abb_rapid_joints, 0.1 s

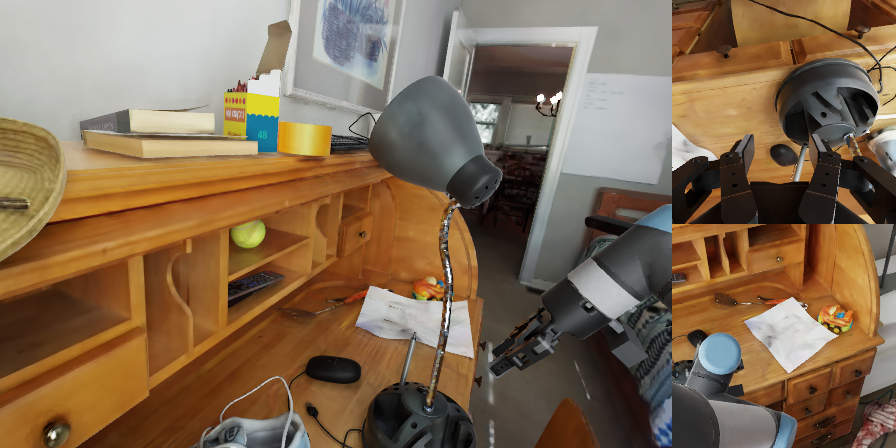R joints -227 -98 155 -171 -66 146, 401 -87 325, 55 0 -84, 12 99 7, 50. Camera 459 477 645, 38 -89 -26, -91 -41 10
MoveAbsJ [-226.8,-98.4,155.0,-170.9,-66.4,146.4], vmax, fine, tool0;
g_MoveTo 49.9;

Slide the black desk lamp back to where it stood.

MoveAbsJ [-205.0,-91.4,155.2,-194.1,-79.2,168.6], vmax, fine, tool0;
g_MoveTo 50.0;
